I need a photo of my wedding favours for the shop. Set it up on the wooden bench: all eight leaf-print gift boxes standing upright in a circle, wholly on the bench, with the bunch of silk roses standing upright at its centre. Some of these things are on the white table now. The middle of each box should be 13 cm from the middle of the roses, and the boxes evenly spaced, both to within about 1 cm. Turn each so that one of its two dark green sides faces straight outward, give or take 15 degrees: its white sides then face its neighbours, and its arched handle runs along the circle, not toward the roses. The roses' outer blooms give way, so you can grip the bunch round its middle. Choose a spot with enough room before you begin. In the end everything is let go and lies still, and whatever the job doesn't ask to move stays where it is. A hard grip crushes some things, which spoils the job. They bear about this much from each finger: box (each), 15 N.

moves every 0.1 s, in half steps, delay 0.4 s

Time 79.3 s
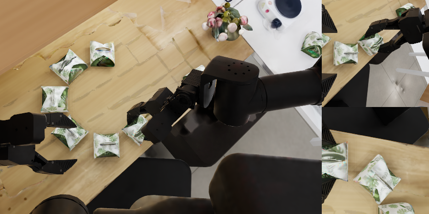C571 R535705277476593473424499565055e633617289 L494673264567574505508499400070e436626179

R499494498500500500505
R507472507
R513452518
R518438531
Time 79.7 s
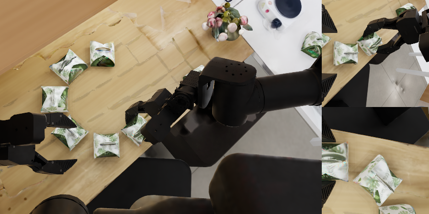C571 R535705277476593473424499565069e634617289 L494673264567574505508499400070e436626179

R521430532
R522424534
R522422534
R511452522
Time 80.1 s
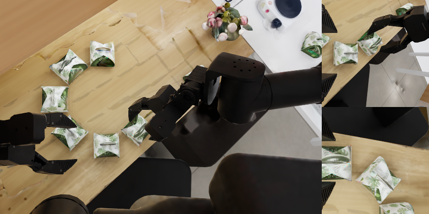C571 R538698279477593472424500565069e636613288 L494673264567574505508499400070e436626179

R501484512
hold
hold
hold
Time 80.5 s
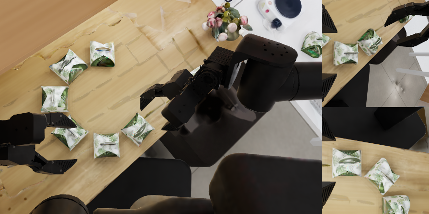C571 R542685285476593473424499565069e641607287 L494673264567574505508499400070e436626179

R508500511499502498500e506496498
R535504544499506498500e522488489
R571510587499514498500e546478474
R609510619498522497500e560472464
R640506631500524497500e568470453
R655500625502526499500e568472448
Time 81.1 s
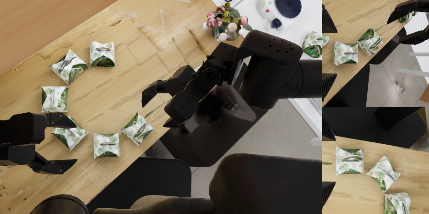C571 R544685288476593473425500566069e644604285 L494673264567574505508499400070e436626179

R655494605503524500500e558478448
R631490575503518500500e547484456
R586494544503512500500e529490472
R536498519e511496487
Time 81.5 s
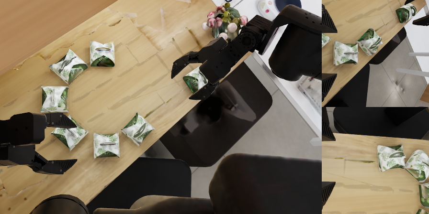C571 R574685315472593476437501577069e656600277 L494673264567574505508499400070e436626179

R510500503
hold
hold
hold
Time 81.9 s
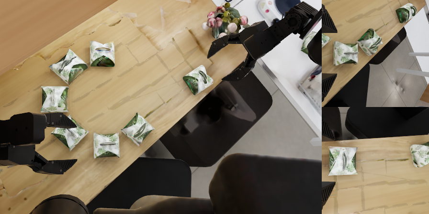C571 R589684322470593480442500582069e662597272 L494673264567574505508499400070e436626179

hold
R491526494
R482552489
R479570478496498498500
R479572478
R481566481497498500495
R485558483499498498495
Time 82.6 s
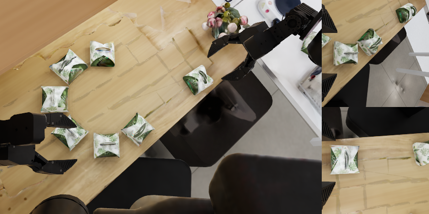C571 R587689322470593481442498582069e662599272 L494673264567574505508499400070e436626179

R492534489500500500491
R494524492498500501491
R495524494499500498491
R495518494499500498491
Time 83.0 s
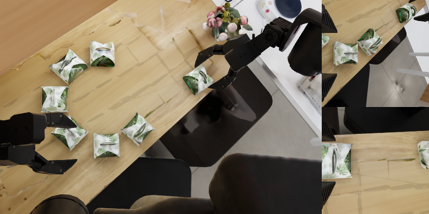C571 R583701319471593480441499581067e659603275 L494673264567574505508499400070e436626179

R499508496500500500491
R500506497498500501491
R500506497497500500491
R500476497499502498495
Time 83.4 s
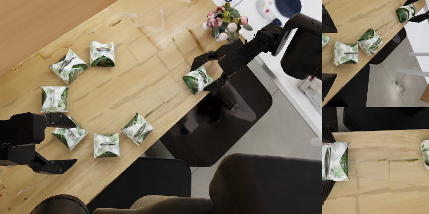C571 R582705318471593480441499581057e658605276 L494673264567574505508499400070e436626179

R499444496499502498495
R500454503501500502495
R499480508504500502506
hold
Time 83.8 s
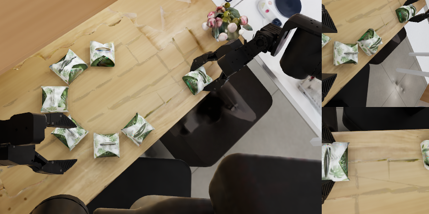C571 R582702317472593478441501581056e658604275 L494673264567574505508499400070e436626179

hold
hold
hold
R477498492500510500500
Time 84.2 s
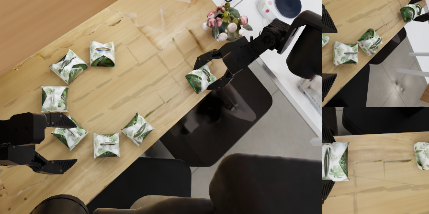C571 R582698317471593479441499581056e660602274 L494673264567574505508499400070e436626179

R451500481500520500500
R436496470498520501500
R436496470498520501500
R436498470500522500500
R437498467498522501500
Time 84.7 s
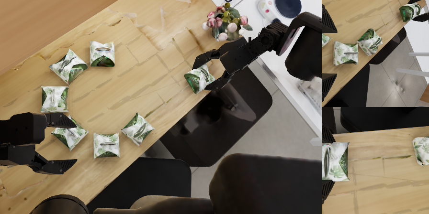C571 R578699316470594482448499586056e659602275 L494673264567574505508499400070e436626179

R435498465498520501500
R435500468500520500500
R434500467498520501500
R435500468498520501500
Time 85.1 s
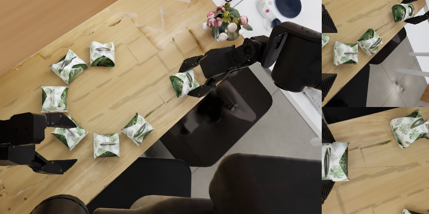C571 R565698311467593488465500594056e655603278 L494673264567574505508499400070e436626179

R438504469498520501500
R438508469498520501500
R454516474498514501500
R466522480498506501500
